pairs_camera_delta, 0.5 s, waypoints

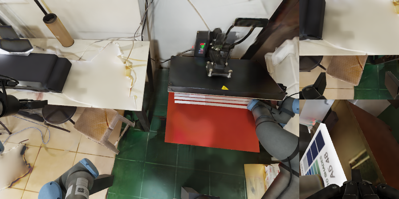R 726 -70 1160, -30 -37 88, 63 62 47, 1. L -477 10 690, 13 -9 99, 99 6 -13, 87. Camera 1183, -7 -37 -92

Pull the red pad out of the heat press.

R: position x=-3 y=+9 z=+6 rotation rx=-0.2 ry=+0.0 rz=+0.1 grip=+1
